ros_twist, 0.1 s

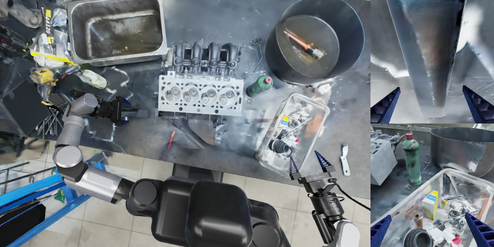R 243 -417 206, 89 37 -28, 39 -92 2, 103. L 315 454 16, 4 -34 -94, 99 11 0, 93. Camera 281 62 1006, 2 6 -100, 16 -99 -6

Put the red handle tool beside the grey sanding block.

right_twist: {linear: {x: 0.000, y: 0.000, z: 0.000}, angular: {x: 0.00, y: 0.00, z: 0.00}}
right_gripper: {position: 0.103}
left_twist: {linear: {x: 0.003, y: 0.037, z: 0.116}, angular: {x: 0.00, y: 0.00, z: 0.00}}
left_gripper: {position: 0.094}
